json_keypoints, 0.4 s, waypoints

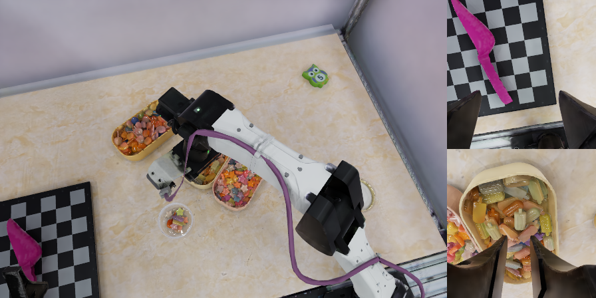R 400 -13 75, -3 23 -97, 84 53 10, 24. L 200 349 197, 62 -11 -78, -16 -99 1, 85. Camera 152 0 740, 36 -10 -93, -24 -97 1
{"right": {"points": [403.3, -40.5, 191.9, 381.7, -24.2, 72.9, 419.0, -0.9, 77.5]}, "left": {"points": [126.1, 362.1, 290.5, 191.5, 297.3, 197.2, 208.5, 401.1, 196.3]}}

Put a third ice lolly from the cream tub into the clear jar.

{"right": {"points": [404.6, -38.6, 155.9, 383.9, -20.7, 36.8, 422.2, 3.1, 42.4]}, "left": {"points": [126.1, 362.1, 290.2, 191.4, 296.9, 197.0, 208.4, 401.2, 195.9]}}
